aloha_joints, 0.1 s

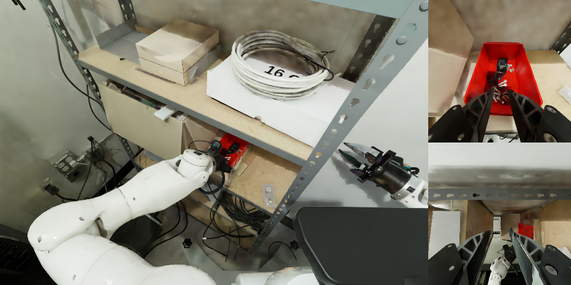R joints -66 10 27 -116 156 15 41, 403 -243 271, 75 67 0, 0 0 -100, 34. L joints 34 -27 -10 -110 -81 26 19, 487 134 96, 61 -39 -69, -53 -85 1, 23. Camera 21 159 800, 61 1 -79, 1 -100 0
[0.601, -0.471, -0.170, -1.927, -1.416, 0.460, 0.330, 0.30, -1.150, 0.180, 0.471, -2.023, 2.731, 0.259, 0.722, 0.44]

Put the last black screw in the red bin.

[0.607, -0.333, -0.204, -2.088, -1.472, 0.415, 0.415, 0.31, -1.150, 0.180, 0.471, -2.023, 2.731, 0.259, 0.722, 0.45]
